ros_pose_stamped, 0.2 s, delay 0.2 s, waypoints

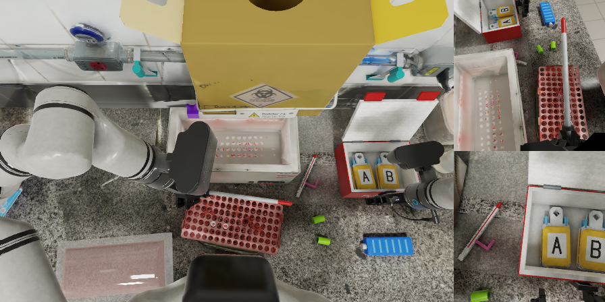R 247 -400 97, 8 1 -100, 17 -99 0, 56. L 237 58 267, -7 -37 -93, -99 16 1, 8. Camera 149 5 845, 29 0 -96, 1 -100 0
right_pose: {position: {x: 0.2469, y: -0.3996, z: 0.0971}, orientation: {x: -0.995, y: -0.086, z: -0.041, w: 0.002}}
right_gripper: {position: 0.0560}
left_pose: {position: {x: 0.2367, y: 0.0576, z: 0.2667}, orientation: {x: 0.636, y: -0.748, z: 0.119, w: 0.148}}
left_gripper: {position: 0.0076}

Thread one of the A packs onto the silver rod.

right_pose: {position: {x: 0.2752, y: -0.3914, z: 0.1014}, orientation: {x: -0.997, y: -0.045, z: -0.067, w: 0.003}}
right_gripper: {position: 0.0571}
left_pose: {position: {x: 0.2422, y: 0.0289, z: 0.2835}, orientation: {x: 0.624, y: -0.756, z: 0.124, w: 0.152}}
left_gripper: {position: 0.0000}
